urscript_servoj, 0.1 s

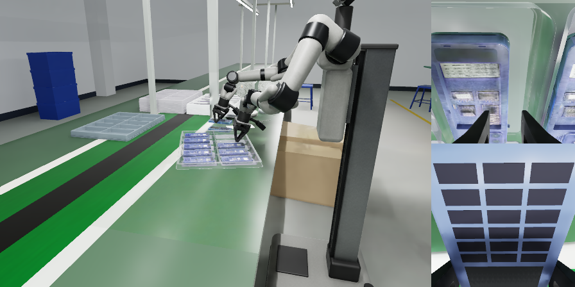R joints -33 34 -20 -69 -113 -63 -22, 550 -310 62, 31 -3 -95, 10 99 0, 54. L joints -28 27 -66 -110 -74 -3 -85, 381 -23 51, 25 8 -97, -32 95 -1, 20. Camera 130 1278 477, 25 -91 -32, -96 -26 0
servoj([-0.5677, 0.5962, -0.3511, -1.2109, -1.9666, -1.0985, -0.3811]) # right
rq_move(101) # right
servoj([-0.4965, 0.4794, -1.1470, -1.9236, -1.2886, -0.0576, -1.4753]) # left
rq_move(198) # left

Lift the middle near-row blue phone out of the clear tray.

servoj([-0.5670, 0.5775, -0.3536, -1.1832, -1.9981, -1.0810, -0.3599]) # right
rq_move(217) # right
servoj([-0.4935, 0.4775, -1.1423, -1.9119, -1.2858, -0.0586, -1.4594]) # left
rq_move(195) # left
